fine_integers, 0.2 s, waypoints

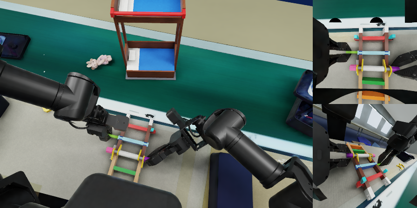R 238 11 33, -57 65 -51, 67 0 -74, 20. L 298 210 18, 1 0 -100, -100 -1 -1, 11. Camera 126 -43 881, 38 10 -92, 25 -97 0
23833,1057,3345,-17089,-12316,1126,2050,29815,21011,1846,-22239,22085,-89,1057

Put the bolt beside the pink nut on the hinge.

23904,1041,3377,-17131,-12305,1173,780,28132,20922,1767,-22274,22150,-30,0
